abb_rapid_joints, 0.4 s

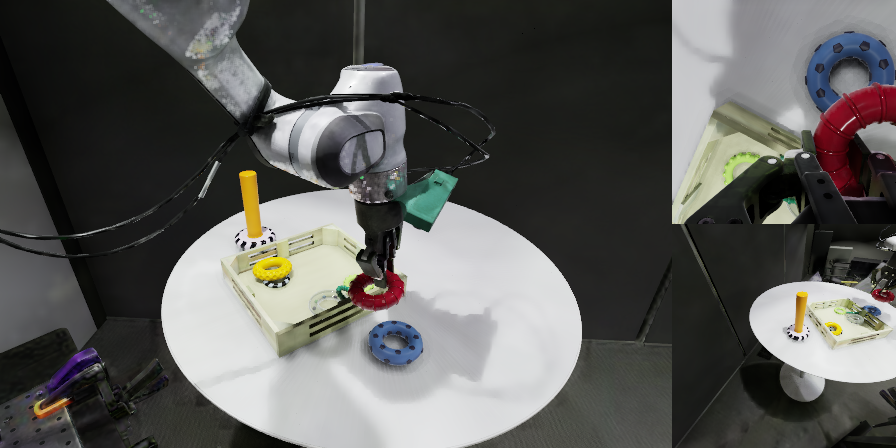R joints -36 28 24 -114 -19 146 -106, 625 -150 128, 13 -5 -99, -95 -29 -11, 29. Camera 187 -489 531, 60 64 -48, 72 -69 0
MoveAbsJ [-36.4,27.9,23.8,-113.8,-19.4,146.2,-106.1], vmax, fine, tool0;
g_MoveTo 29.1;

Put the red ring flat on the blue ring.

MoveAbsJ [-36.9,39.9,23.6,-100.2,-19.4,137.2,-113.5], vmax, fine, tool0;
g_MoveTo 0.3;
